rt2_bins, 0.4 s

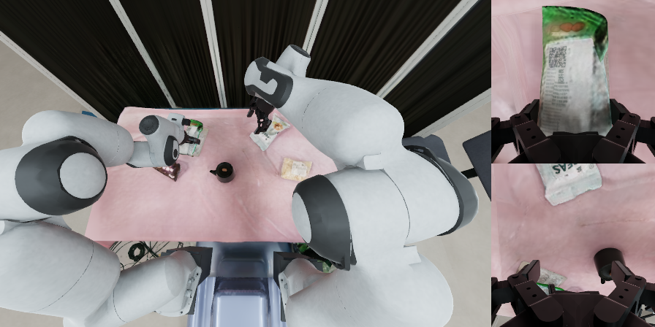R 594 -24 193, -16 39 -91, -93 -37 0, 85. L 575 292 52, 35 -6 -94, -17 -98 0, 78. Camera 142 -28 851, 37 3 -93, 6 -100 -1

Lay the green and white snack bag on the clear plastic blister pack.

0 128 128 128 128 128 128 0 127 128 120 129 128 129 22
